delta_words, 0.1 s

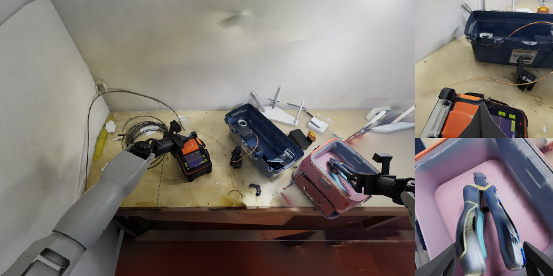R 548 698 321, -7 78 63, 100 9 1, 65. L -88 698 501, 71 41 57, 62 0 -78, 0. Base. Head 0 54. Camera 913, -1 81 59, 100 1 0

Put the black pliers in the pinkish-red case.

R right 13 down 9 away 18 cw 1 tipright 1 close 41 B500500500
